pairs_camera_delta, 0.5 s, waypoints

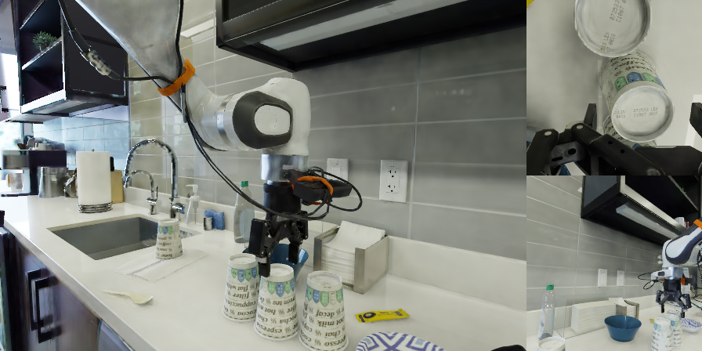R 31 178 563, -3 100 8, -65 4 -76, 84. Camera 341, 1 -100 -9

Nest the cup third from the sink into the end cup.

position x=-4 y=+6 z=+3 rotation rx=+1.0 ry=+0.6 rz=-1.1
